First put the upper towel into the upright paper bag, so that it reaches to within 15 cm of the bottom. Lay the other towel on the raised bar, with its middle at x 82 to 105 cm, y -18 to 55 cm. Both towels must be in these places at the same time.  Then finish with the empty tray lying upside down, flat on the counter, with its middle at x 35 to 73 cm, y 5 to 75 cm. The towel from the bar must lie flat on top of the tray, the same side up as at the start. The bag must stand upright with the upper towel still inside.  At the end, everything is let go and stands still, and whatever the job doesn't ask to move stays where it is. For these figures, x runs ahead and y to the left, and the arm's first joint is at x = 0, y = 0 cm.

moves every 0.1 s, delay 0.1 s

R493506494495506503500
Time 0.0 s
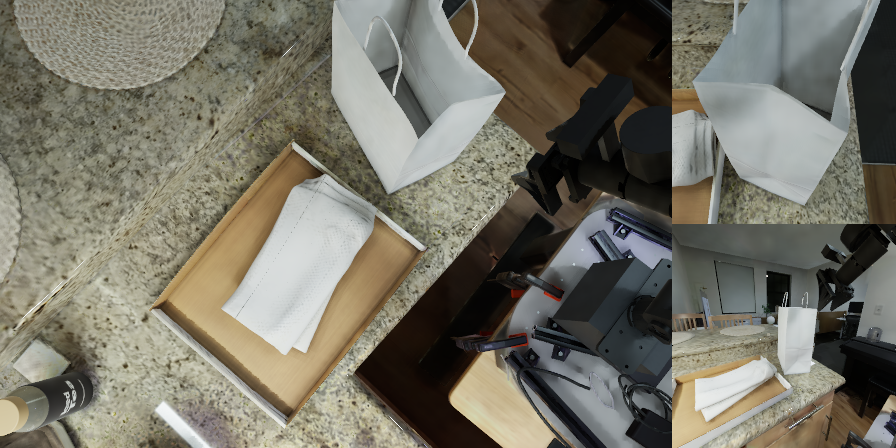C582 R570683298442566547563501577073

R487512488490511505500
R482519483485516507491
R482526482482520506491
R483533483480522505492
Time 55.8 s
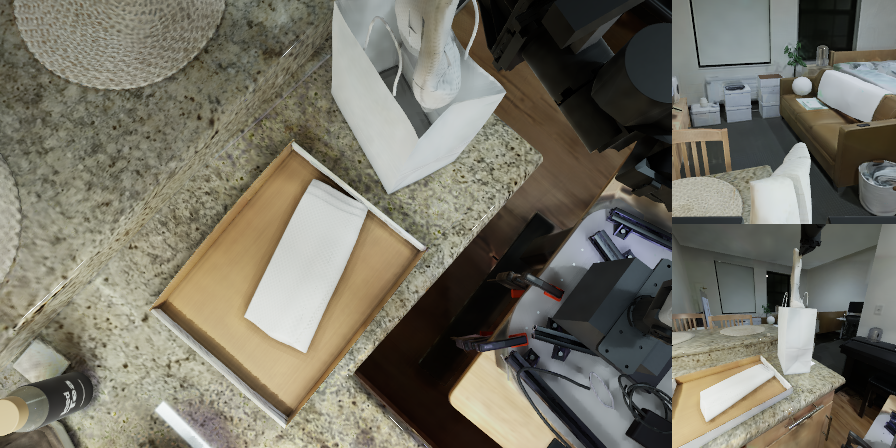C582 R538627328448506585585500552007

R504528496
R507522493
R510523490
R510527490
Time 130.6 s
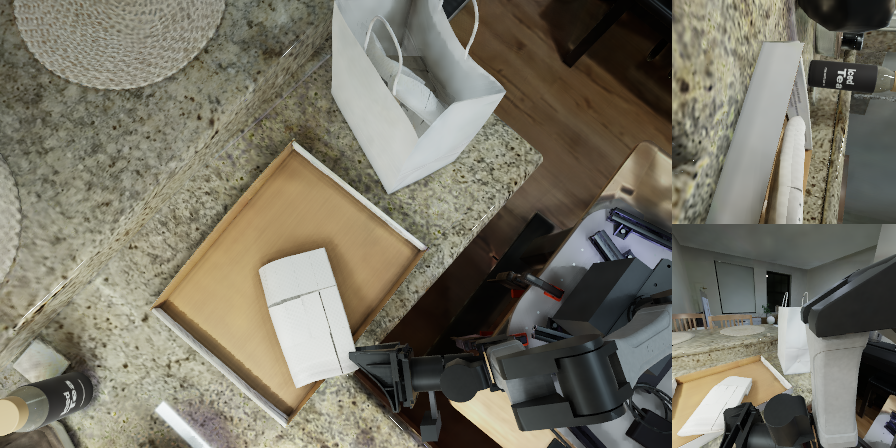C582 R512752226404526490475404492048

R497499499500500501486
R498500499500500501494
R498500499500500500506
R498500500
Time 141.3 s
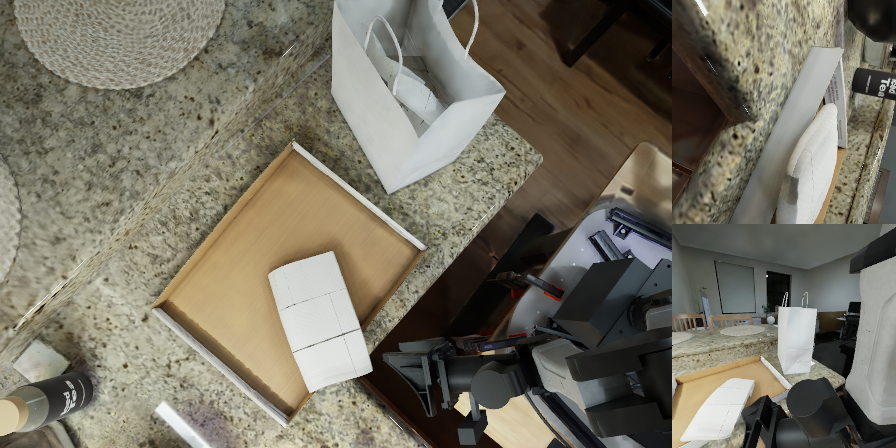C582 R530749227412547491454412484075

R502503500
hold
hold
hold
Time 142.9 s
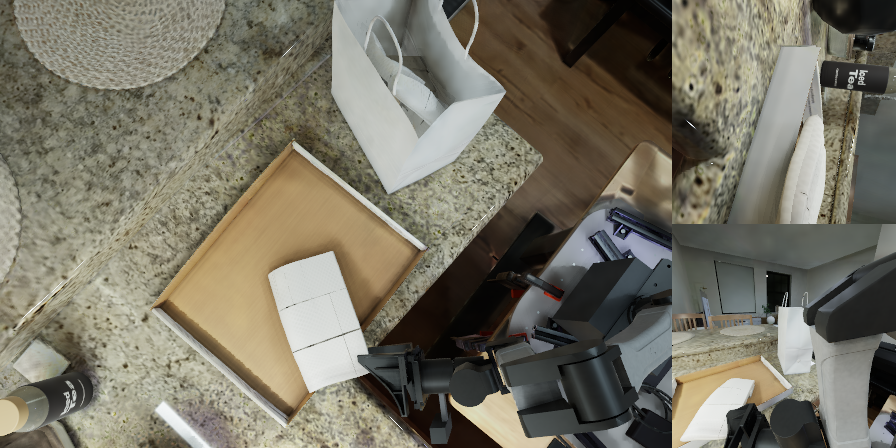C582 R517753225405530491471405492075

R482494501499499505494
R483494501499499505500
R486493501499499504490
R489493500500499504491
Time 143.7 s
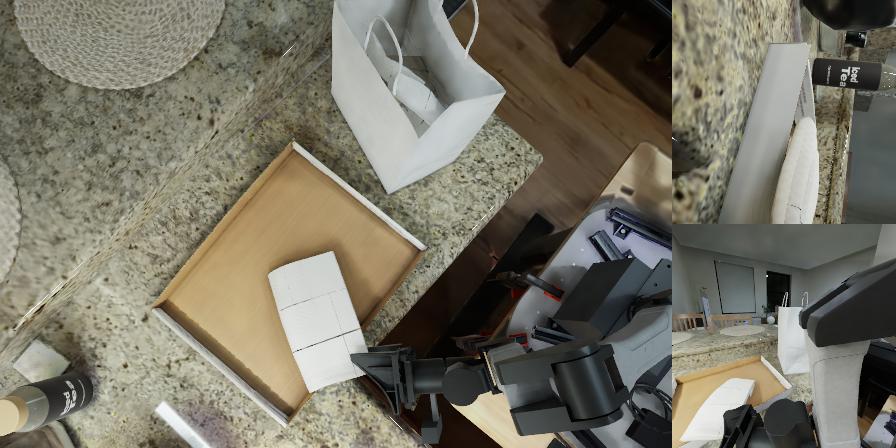C582 R513752225404526492475404493058

R496497500
R498499499500499501488
R499499499500499500488
hold
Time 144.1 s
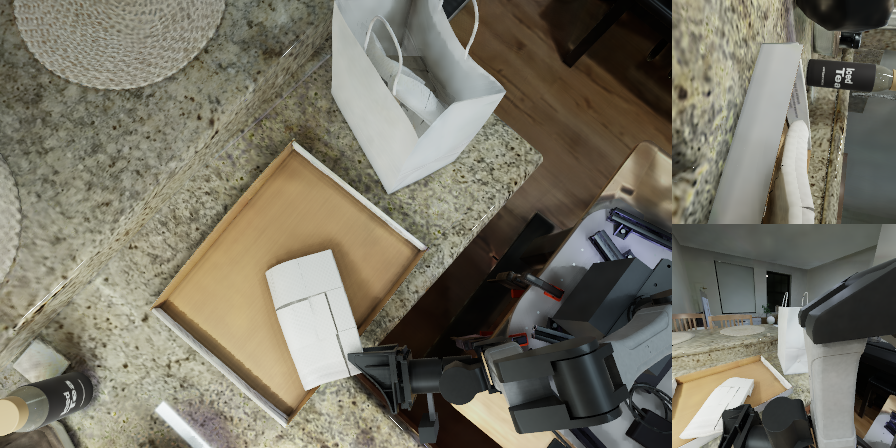C582 R512752225404525491475403493045

hold
hold
hold
hold
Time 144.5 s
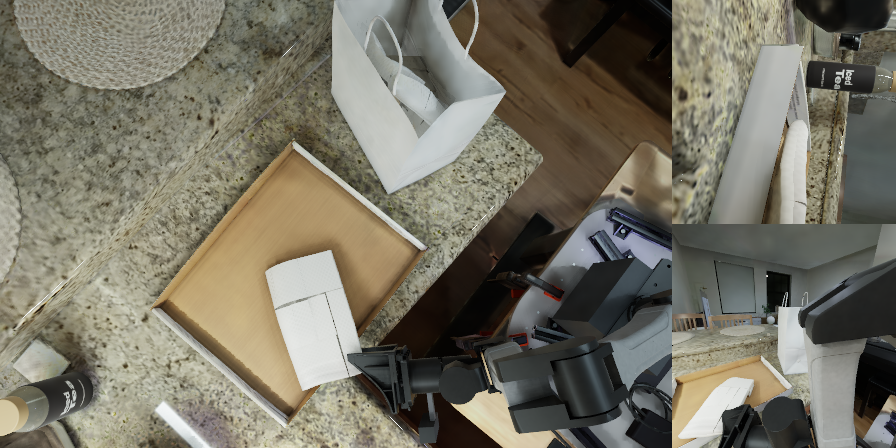C582 R512752225404525491475403493046

R500499501500500500488
R500499500500500500488
hold
hold
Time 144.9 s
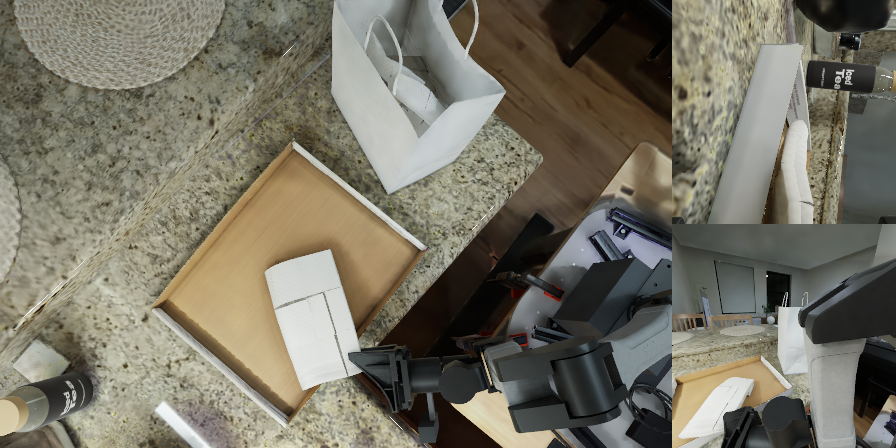C582 R512752225404525491475403493033

hold
hold
hold
R500499500500500500490
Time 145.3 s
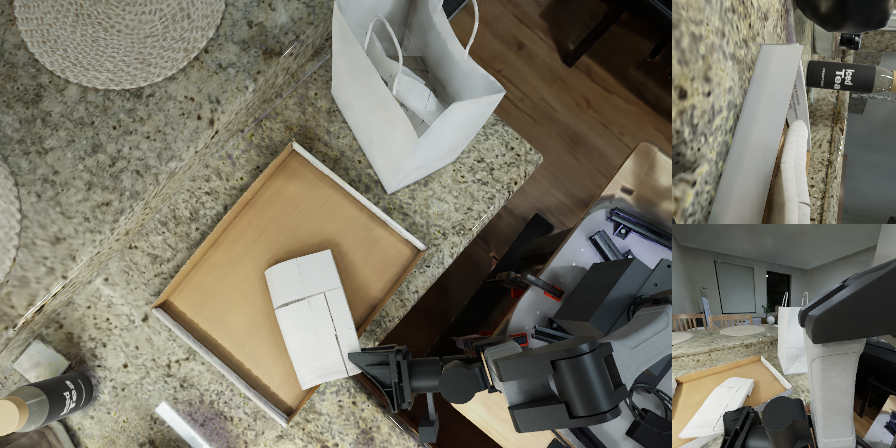C582 R512752225404525491475403493035

R500499500500500500490
hold
hold
hold
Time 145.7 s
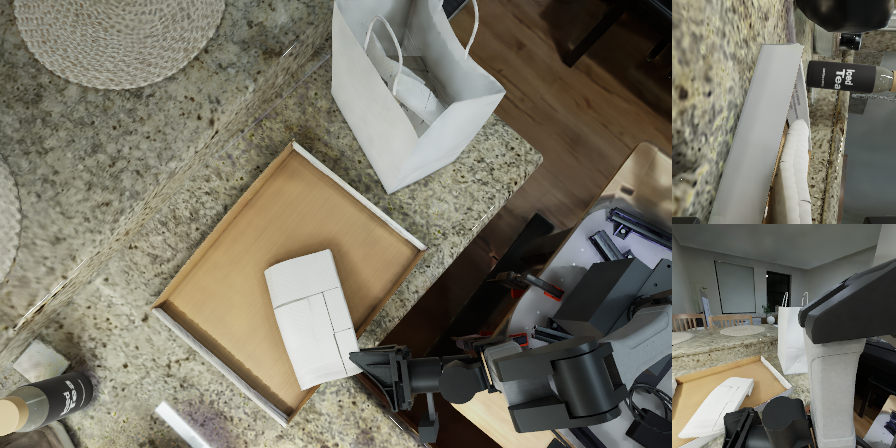C582 R512752225404525491475403493025

hold
hold
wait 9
R499499500500500501475
R497499499500500501475
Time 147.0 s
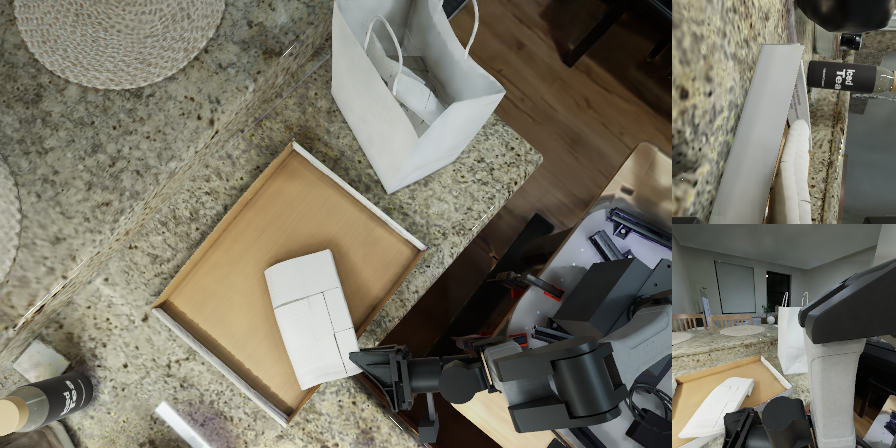C582 R512752225404525491475403493018

R497499499500500500489
R497499499500500501492
R497498499500500501492
R497497499500500501492
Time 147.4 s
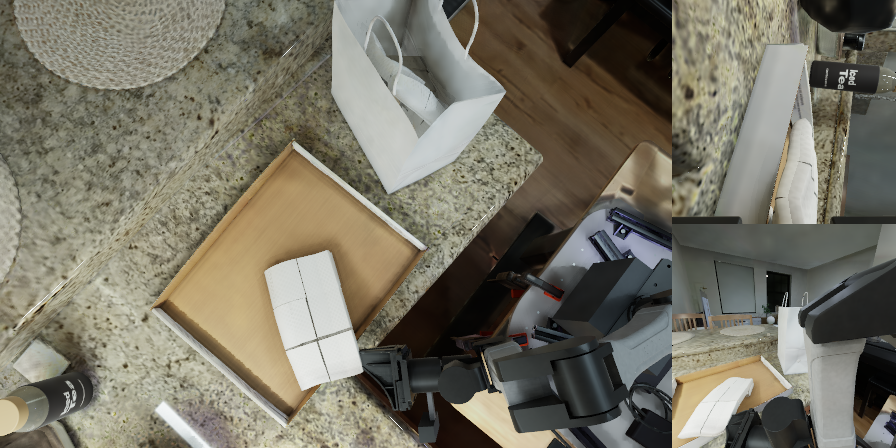C582 R512753225404526491474404492008

R497497499
R497497499
R497497499
R497497499
R497498500
R498499500
hold
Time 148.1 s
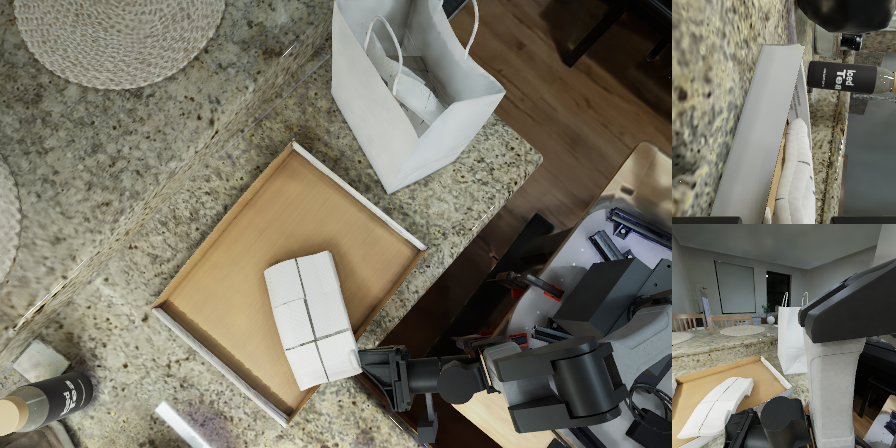C582 R512752225404525491475403492008

hold
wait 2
R499491502499501502492
R497482503498502504492
R495473508498503507492
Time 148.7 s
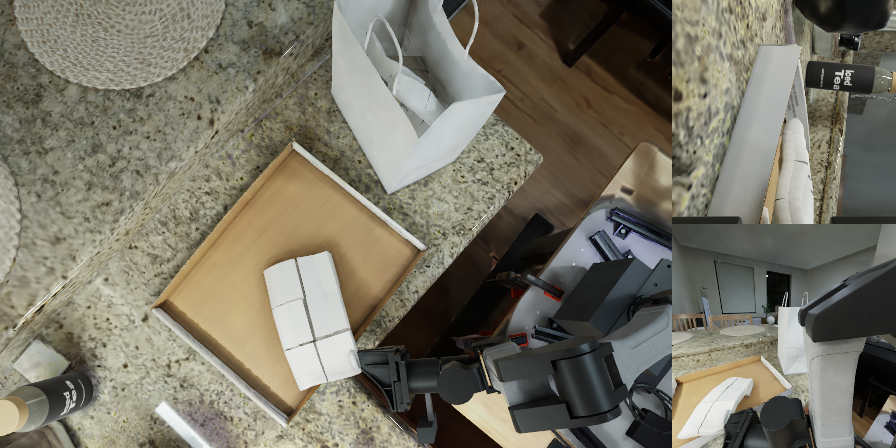C582 R511751225404524491476403493008

R494469513498504508492
R494468521498505508492
R493465524497505509492
R492463526497506510492
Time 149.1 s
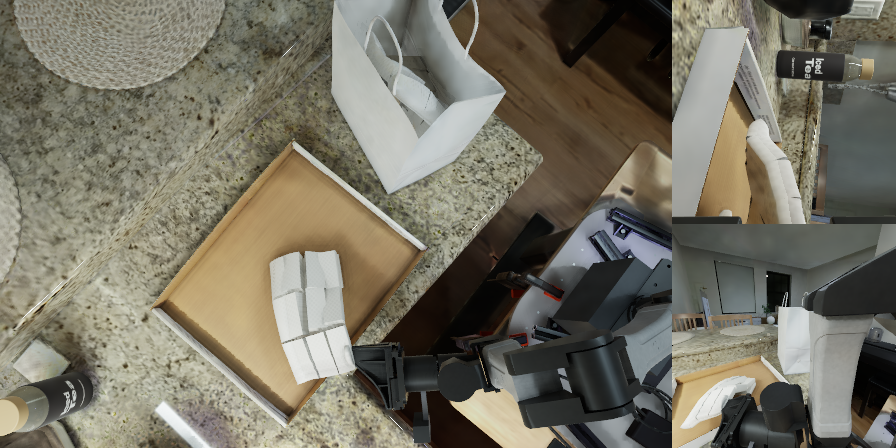C582 R508741229402516494484401496008

R492464525498505510492
R491466524498505509492
R489465524498505509492
R487463525498505509492
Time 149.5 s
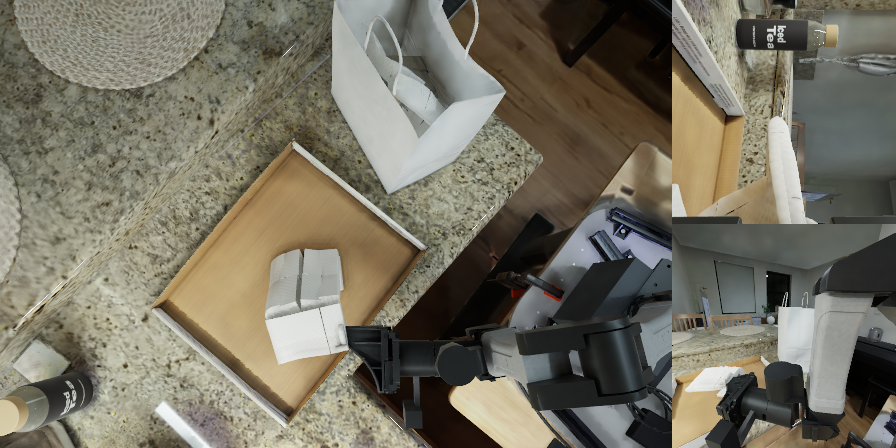C582 R505730238400507500493400499008

R486463526499505508492
R485466527499506506492
R485467527499506506492
R485466527499506507492
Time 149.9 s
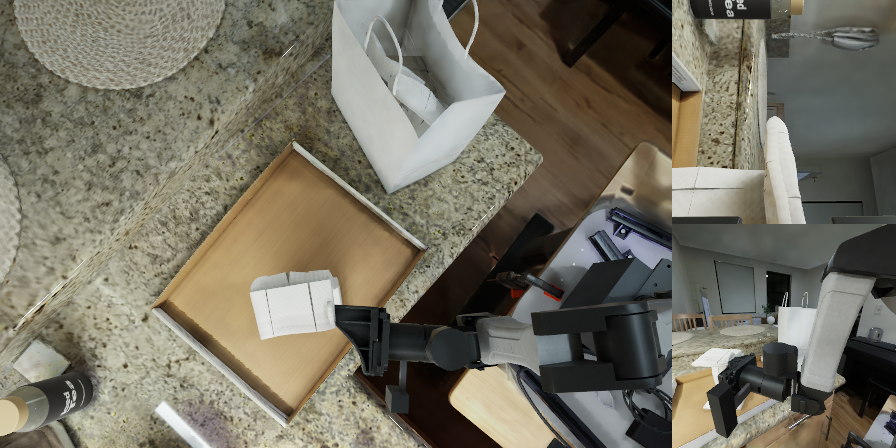C582 R500719247400500507500400500008

R486466528499506507492
R491476518499504505492
R496486509499502503492
R498494501
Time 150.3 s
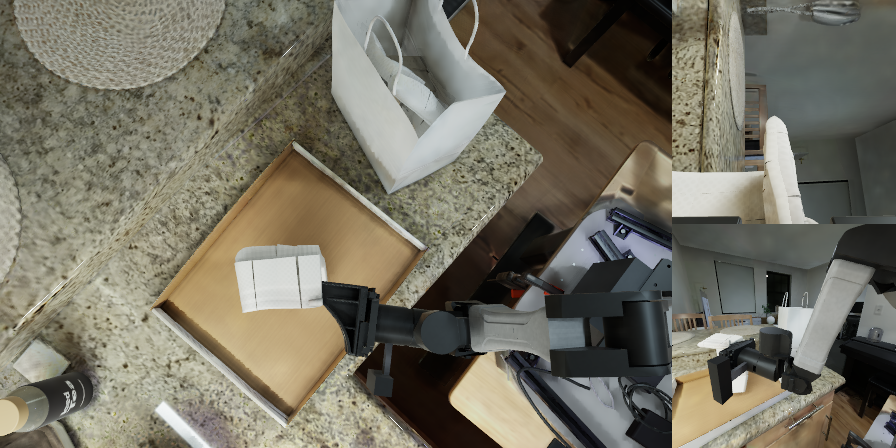C582 R496710255401494514506400500008

R499498499
R499496499
R499496499
R499496499
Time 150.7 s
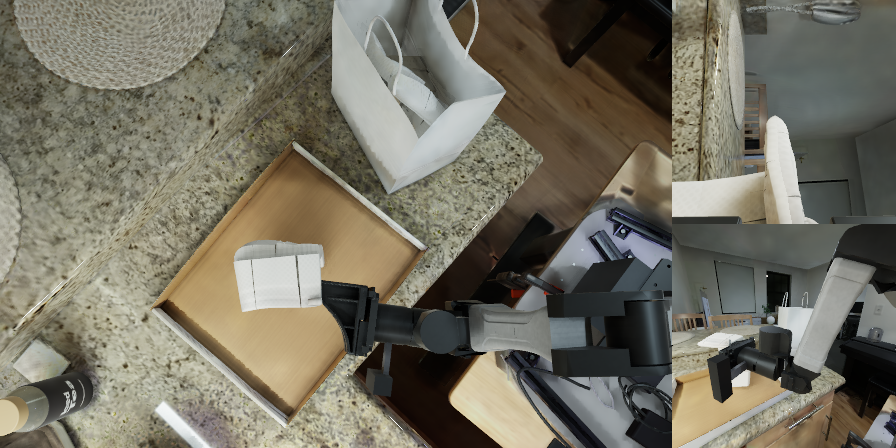C582 R495710255401494514506400500008

R499497499
R500498499
hold
hold
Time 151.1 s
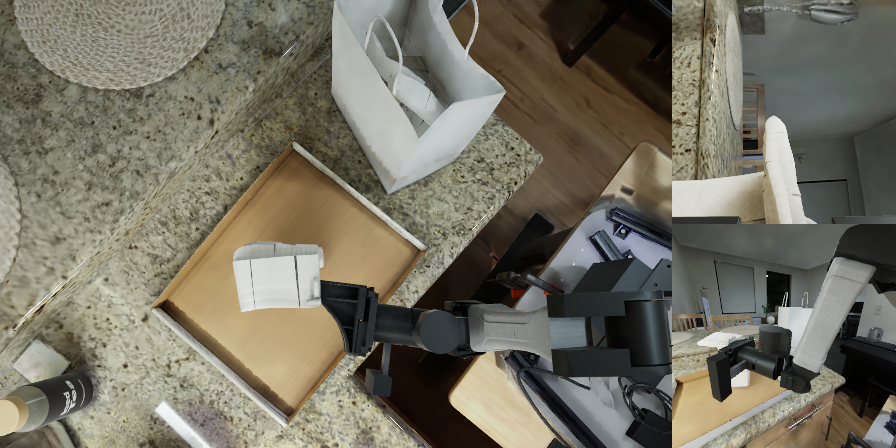C582 R495710255401494514506400500008

hold
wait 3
R497485511500504501492
R494471521500507502492
R491457528500510504492
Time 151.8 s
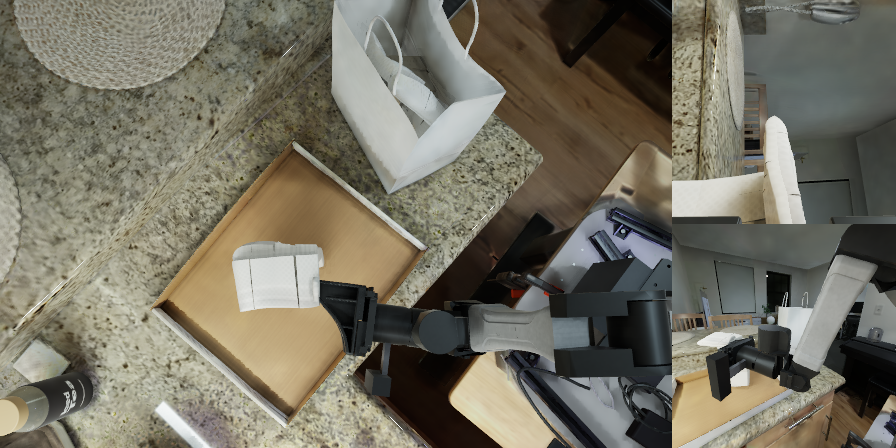C582 R494708256401495514505400501008

R492451536500513506492
R493455540500514505492
R494462542501514503492
R495468545501514502492
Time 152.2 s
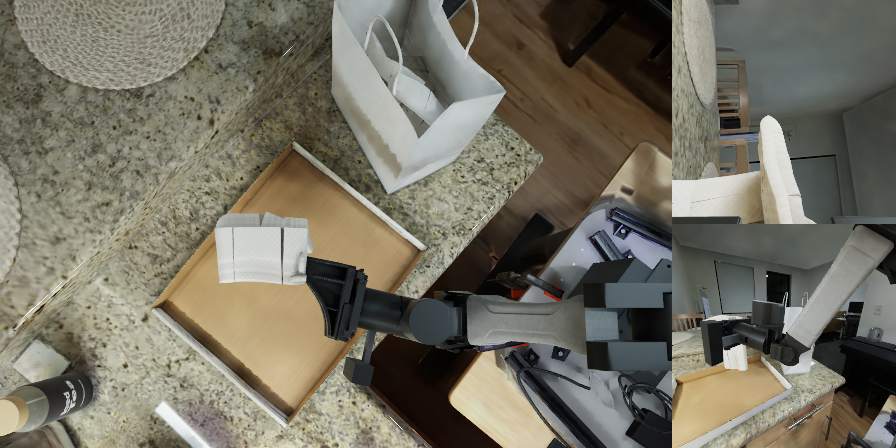C582 R490693265404490524511401501008

R496470547501515502492
R496474547502515502492
R497476546502515503492
R498485538502512501492
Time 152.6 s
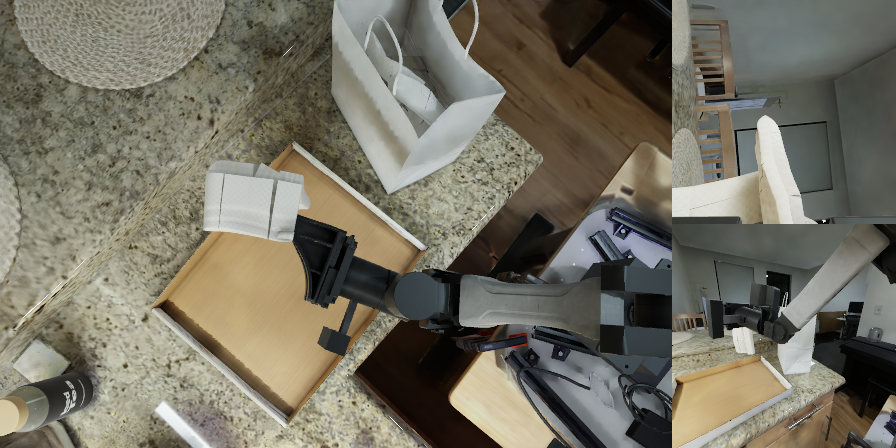C582 R487680280409485539516401499008

R497495539502512499492
R494502541501512497492
R493506538501511497492
R492513541501512496492
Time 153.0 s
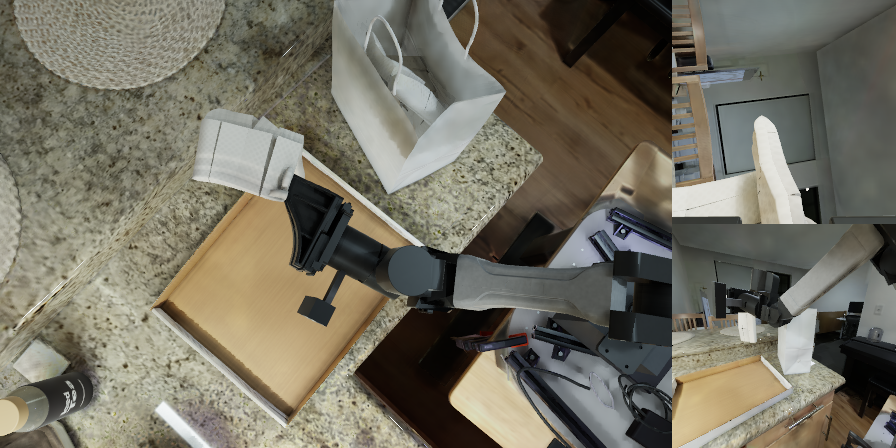C582 R487669292415479548522402496008

R491520543501512494492
R491524537501510493492
R493524540501511494492
R492522543501512494492
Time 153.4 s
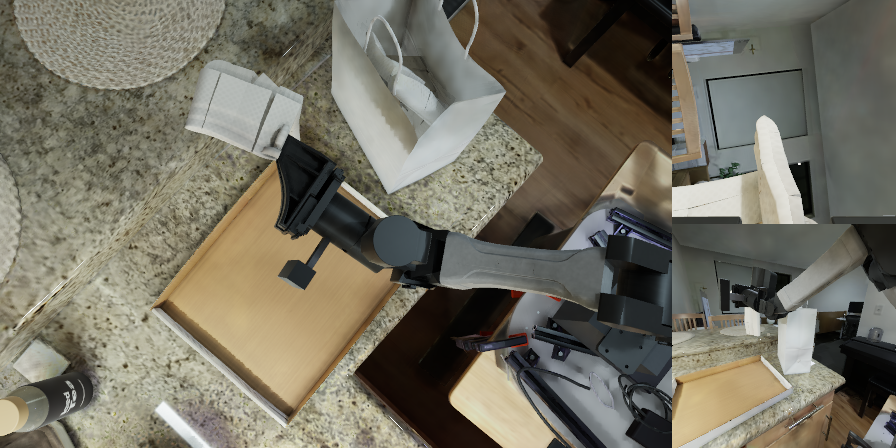C582 R486667303420479556522403494008

R492523535500510494492
R493527539500511494492
R493528543500512495492
R493530535500509494492
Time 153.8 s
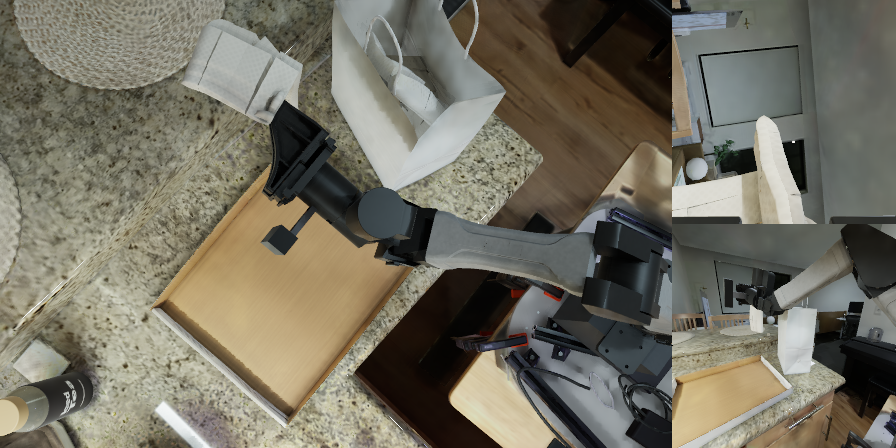C582 R484665314426477564523403492008

R494533539500510493492
R493533543500511493492
R493531534500509494492
R495534535500509494492
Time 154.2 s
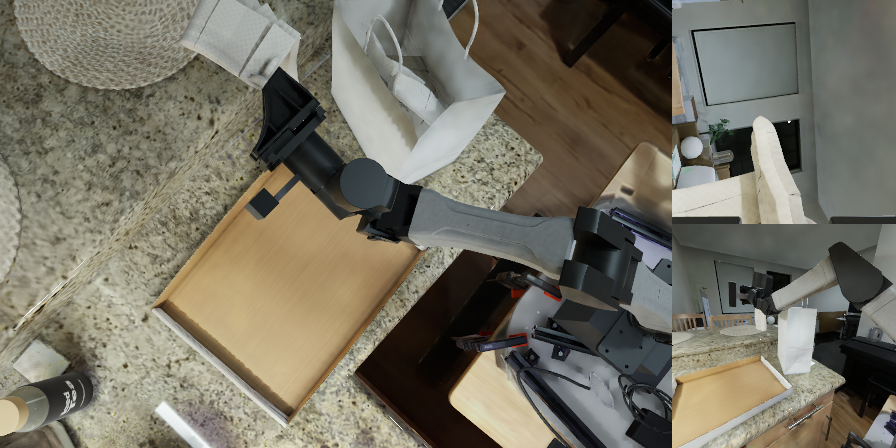C582 R483665323431477569522403490008

R494534534499509494492
R494534530499508493492
R495536528499507493492
R495536525499507493492
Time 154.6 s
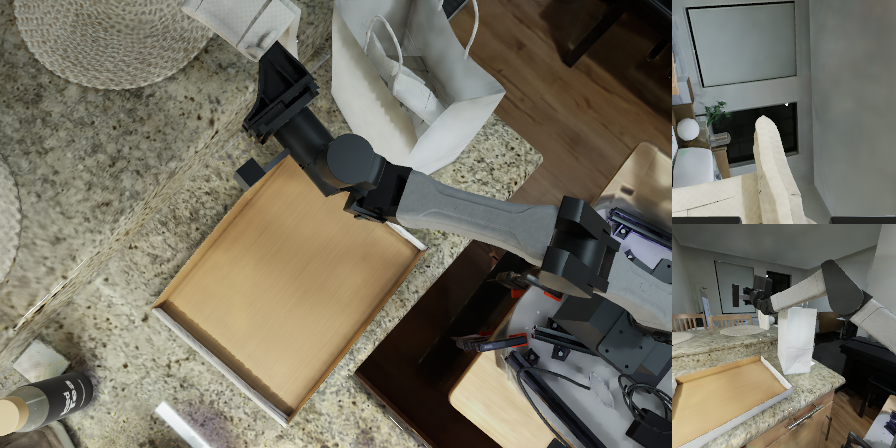C582 R482666332437477574521403488008

R494536523499506494492
R495537519499505494492
R495537517499504493492
R495537517499504493492
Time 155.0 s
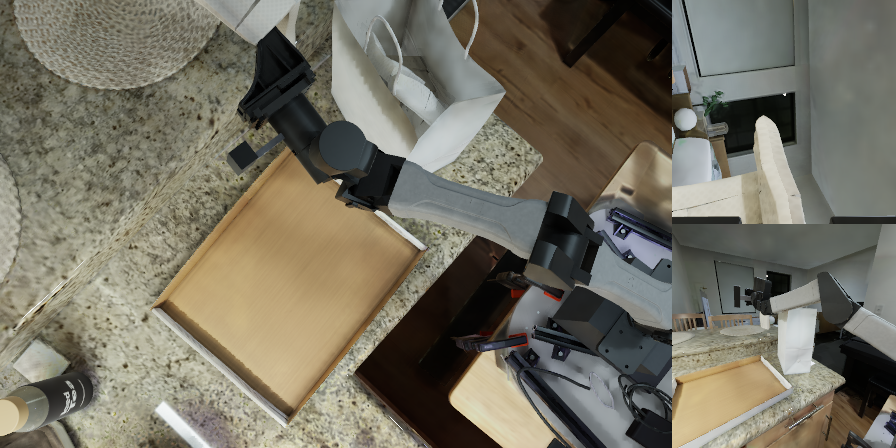C582 R481667337440477576521403487008

R495537517499504493492
R496538517499504493492
R496539517499504493492
R496538515499504493492
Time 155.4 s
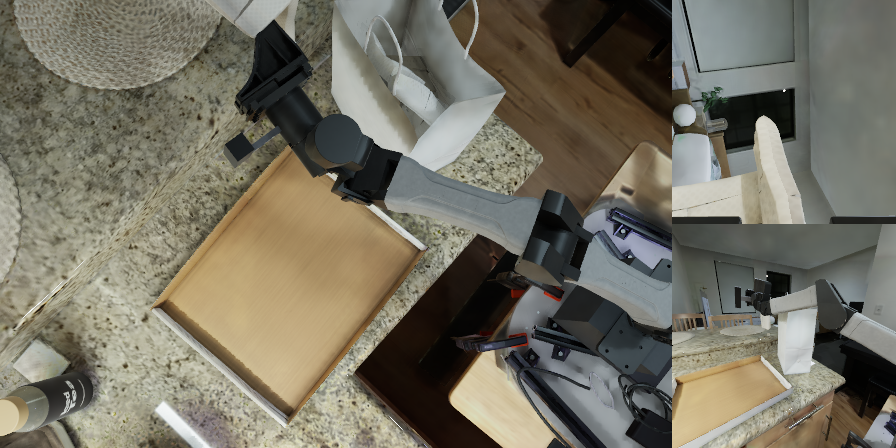C582 R481667339441477577521403487008

R496537513499503493492
R496536510499503492492
R496535509499503493492
R496534509499503493492
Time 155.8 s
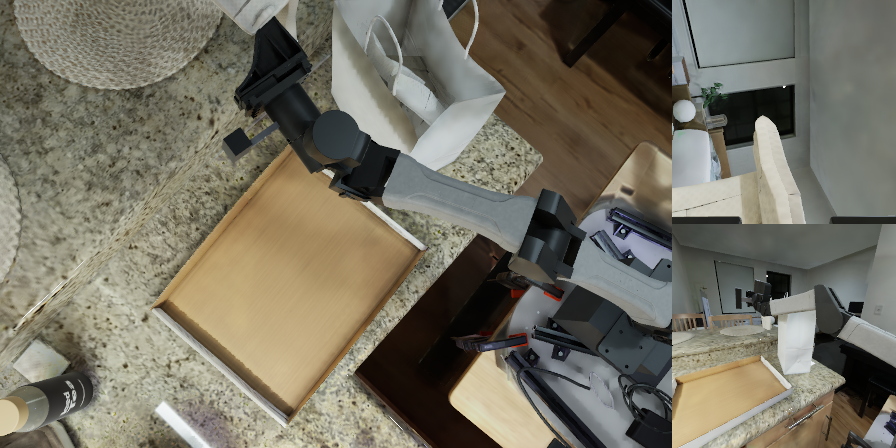C582 R481668341442476578521403486008

R496536508498502493492
R496534507498502493492
R498525506499501494492
R499515503499501496492
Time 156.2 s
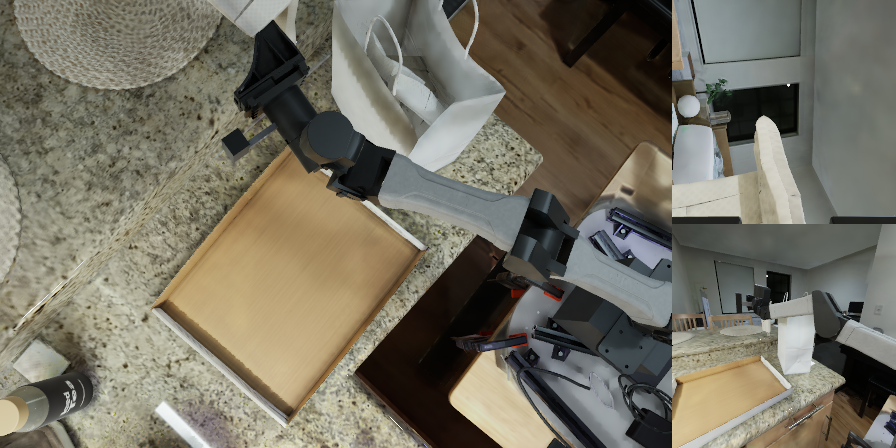C582 R480674342442479579517402487008

R500506501
R499503499
R499503499
R499503499
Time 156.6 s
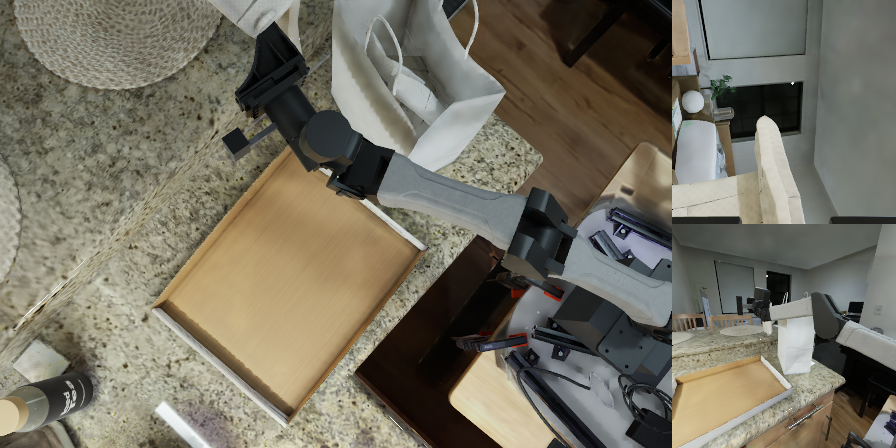C582 R480676343443481580515402487008

R499502499
hold
hold
hold
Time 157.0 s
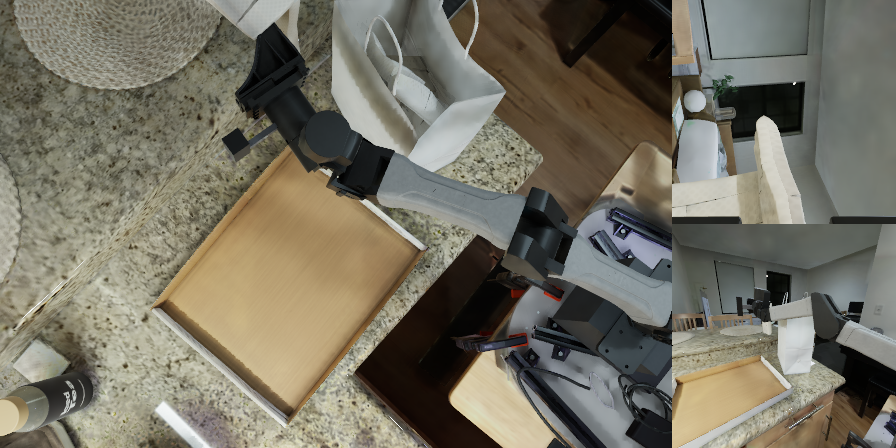C582 R480677343442481580514402487008

hold
hold
hold
hold
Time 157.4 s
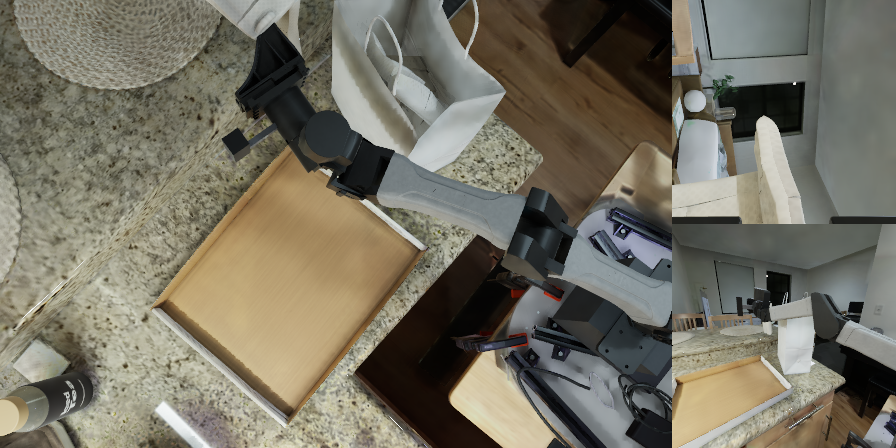C582 R480677343442482580514402487008

hold
hold
hold
hold
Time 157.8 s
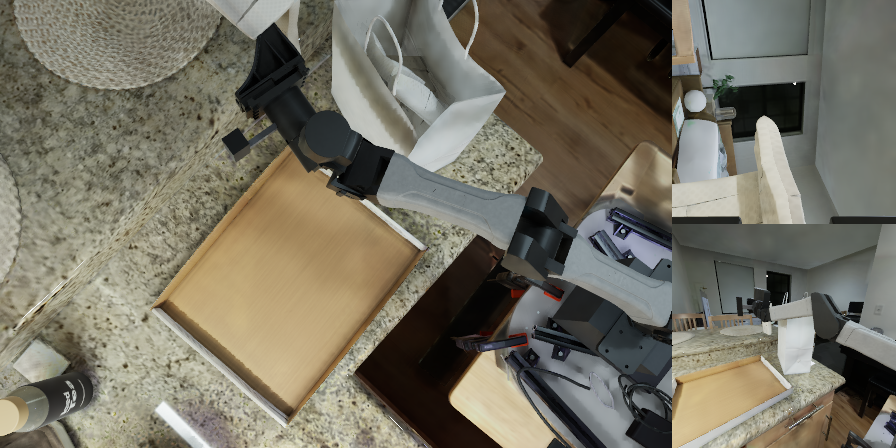C582 R480677343442482580514402487008

hold
hold
hold
hold
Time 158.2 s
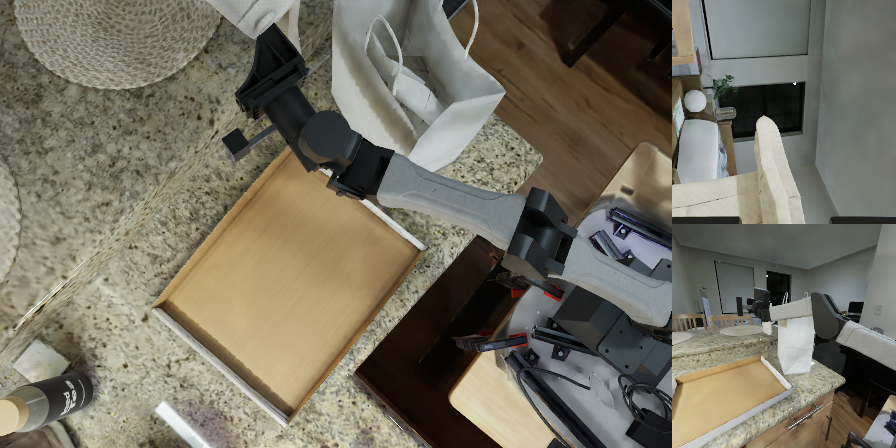C582 R480677343442482580514402487008

hold
hold
hold
hold
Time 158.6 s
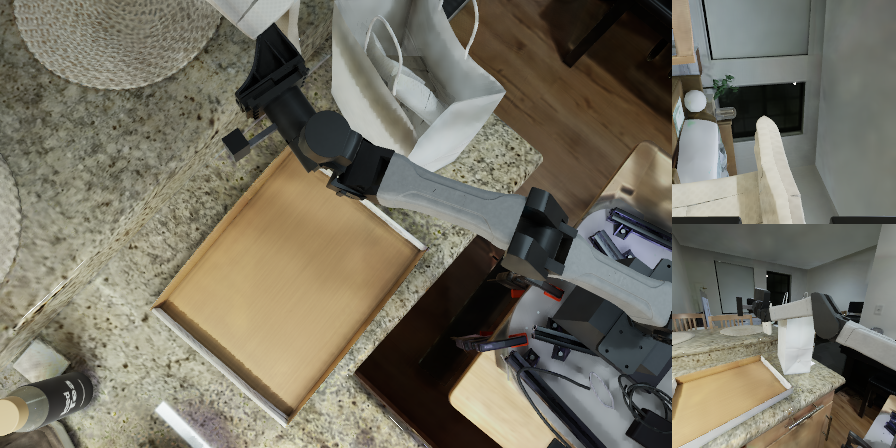C582 R480677343442482580514402487008

hold
hold
hold
hold
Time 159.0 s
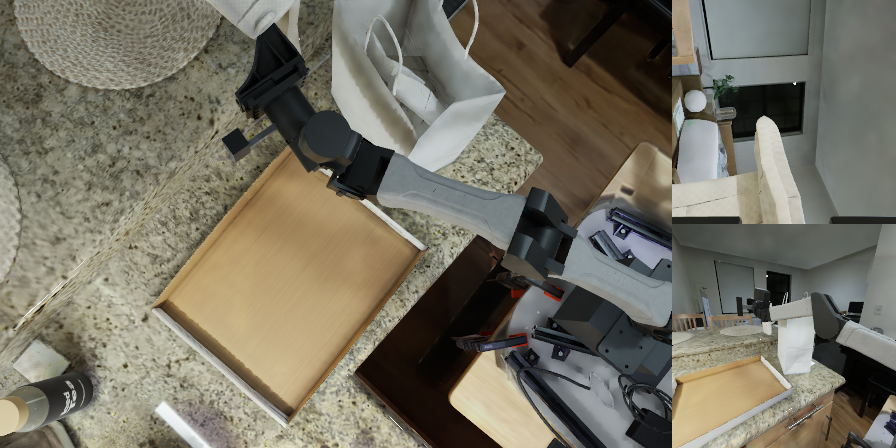C582 R480677343442482580514402487008

hold
hold
hold
hold
hold
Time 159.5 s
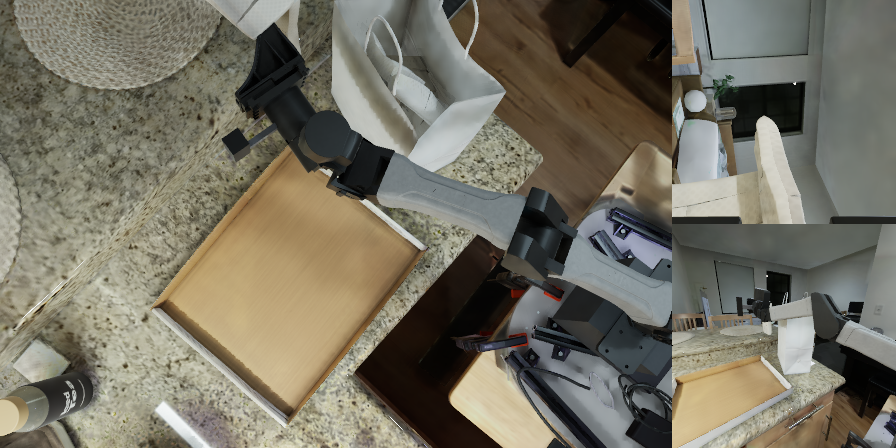C582 R480677343442482580514402487008

hold
R497505497503498505492
R495512495506496508492
R487519488502492509492
R476534482496489504492
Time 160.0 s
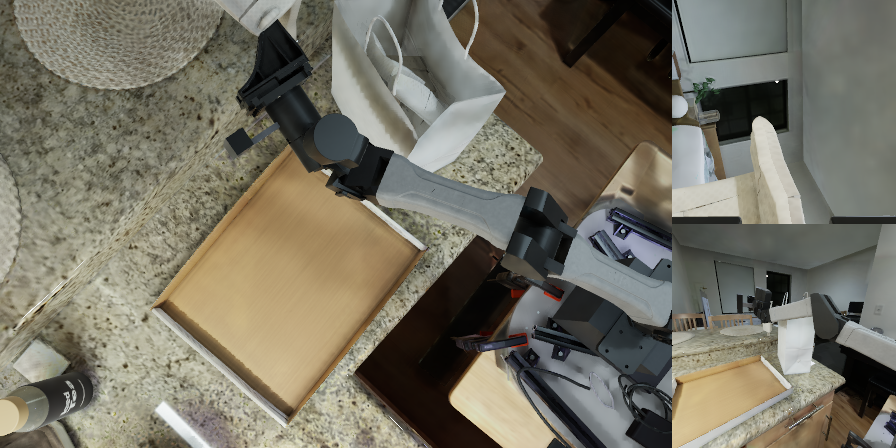C582 R482673342445471578525405483008

R468540474491485503492
R463535465488483505492
R462530461486482507492
R464527462484482508492
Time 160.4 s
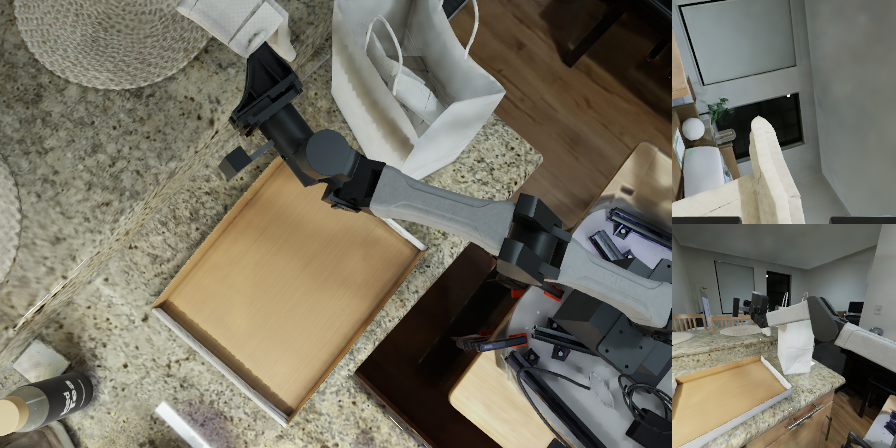C582 R474681334437477574530405497008

R469526466482483509492
R472527470480484510492
R474527471479485510492
R474525470478485510492
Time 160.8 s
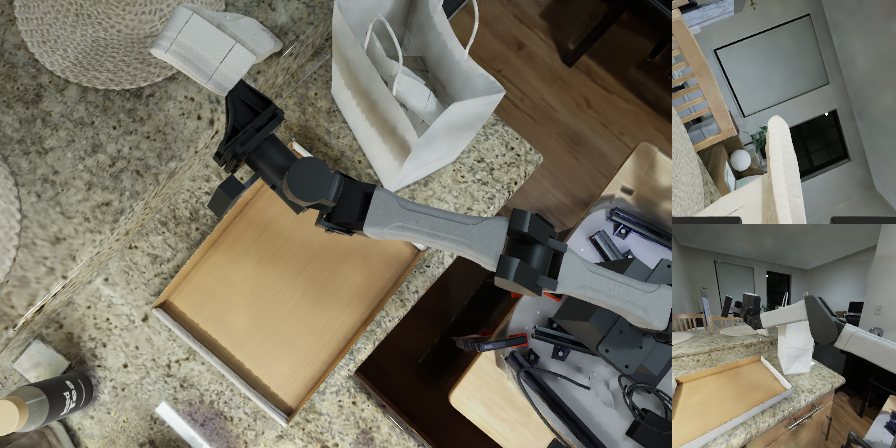C582 R467687326429484569536408516008

R474525468477485510492
R474522466477484511492
R475521464477485512492
R475523463477485511492
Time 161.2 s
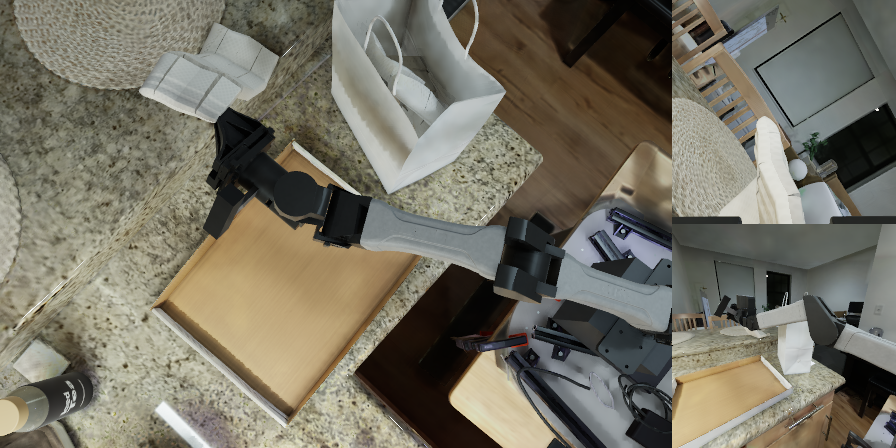C582 R460697316421494562540419543008

R476527462476486509492
R477531461475486508492
R479533462476488507492
R480535462478489506492
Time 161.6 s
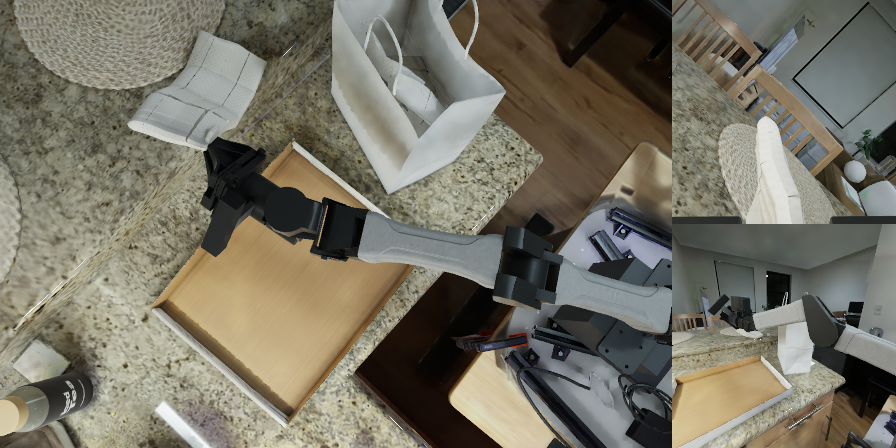C582 R456703308416501555540433562008

R484530472485491504492
R487531475489492501492
R489530477491493499492
R491529478492494498492
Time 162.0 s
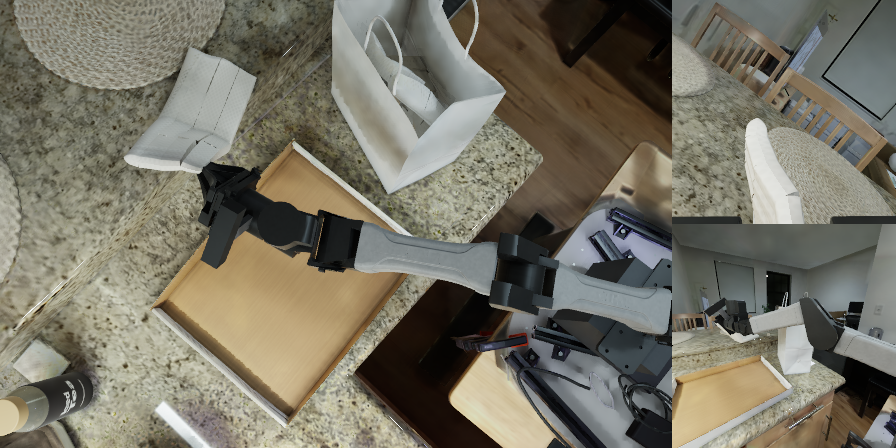C582 R452710300413506549538445575008

R492525482494495498492
R492526483496495498492
R493525485497496498492
R494524487497496497492
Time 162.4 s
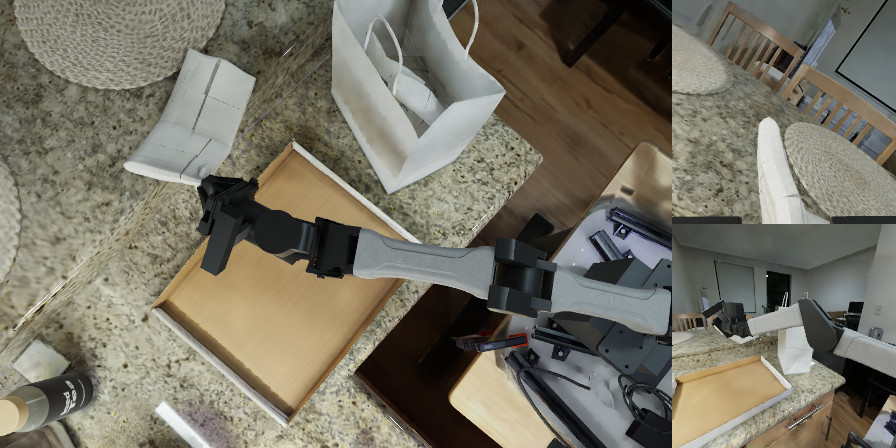C582 R451713296412509546536448578008

R495522487497496498492
R494518488498496498492
R494517487498496498492
R494518487498496498492
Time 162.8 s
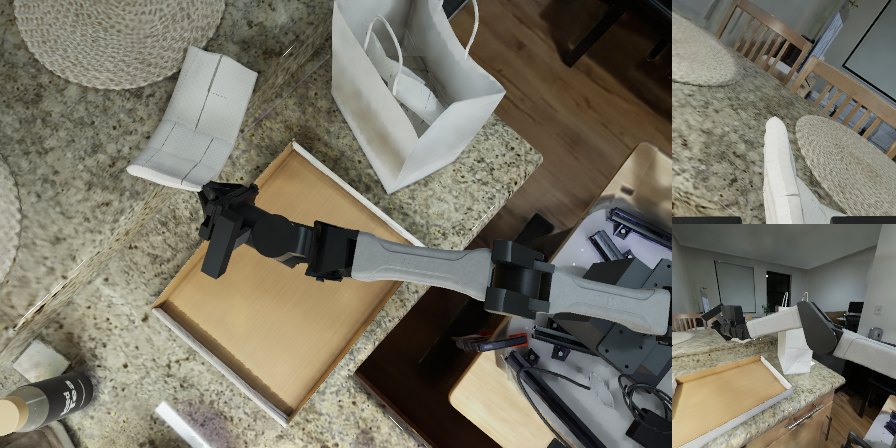C582 R451717295412512545534449579008

R494516487498497499492
R494511489499497500492
R494507491499497501492
R495504493
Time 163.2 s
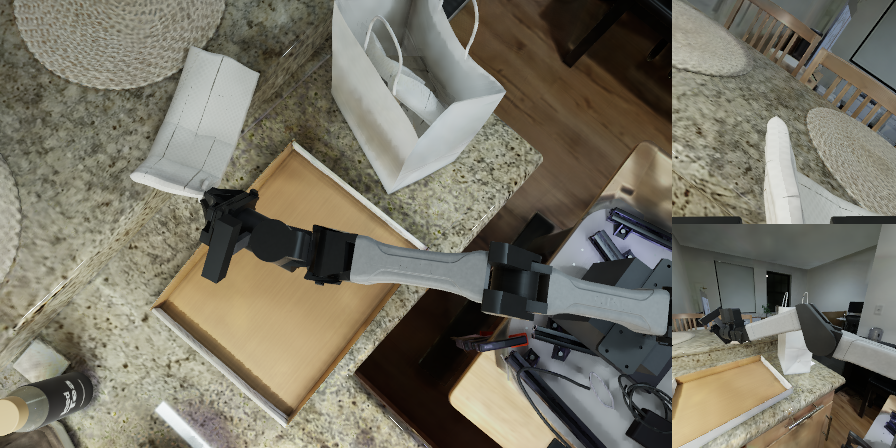C582 R451721293412515544532449580008

R495503494
R495503494
R495503494
R495503494
R497502495
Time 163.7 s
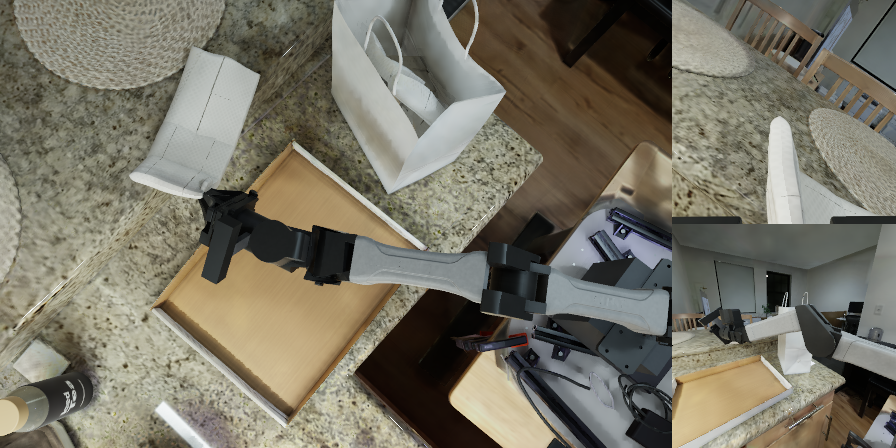C582 R450722292411515544531450581008

R498500496
R499499498
hold
hold
